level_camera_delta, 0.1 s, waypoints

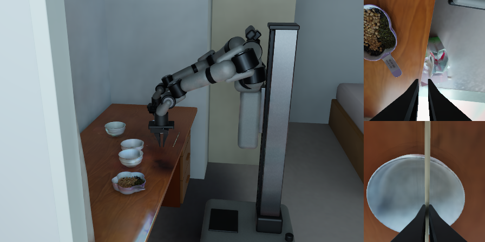R -142 768 2129, 1 100 0, -99 1 16, 4. L -82 636 1468, 0 100 0, 100 0 1, 10. Camera 845, 0 34 94, 100 0 0

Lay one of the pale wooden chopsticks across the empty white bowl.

R500503497500500500496 L500500500501499501501
